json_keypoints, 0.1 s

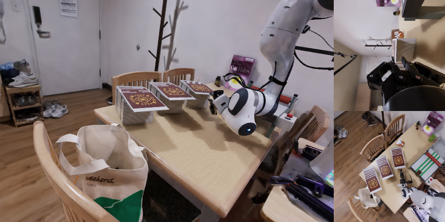R 569 -38 135, 81 -58 -2, -1 1 -100, 31. Camera 152 821 439, 58 -70 -42, -71 -68 15
{"arm": {"points": [471.5, 32.5, 137.2, 569.1, -37.9, 161.1, 568.5, -37.4, 109.7]}}

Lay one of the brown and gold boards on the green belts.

{"arm": {"points": [476.9, 32.0, 136.3, 575.2, -36.8, 161.8, 575.1, -36.9, 110.6]}}
